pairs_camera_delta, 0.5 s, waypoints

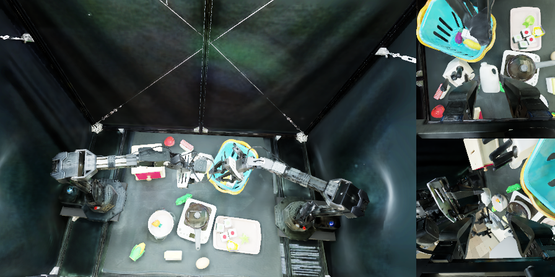R 27 161 1039, -89 27 38, 46 54 71, 61. L -54 169 1057, 47 44 76, -9 89 -45, 40. Camera 1236, 5 -46 -89

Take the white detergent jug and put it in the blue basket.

R: position x=-2 y=-7 z=-9 rotation rx=+0.8 ry=-1.6 rz=+0.9 | L: position x=+7 y=-3 z=-6 rotation rx=+0.1 ry=+1.2 rz=-0.7 grip=-12
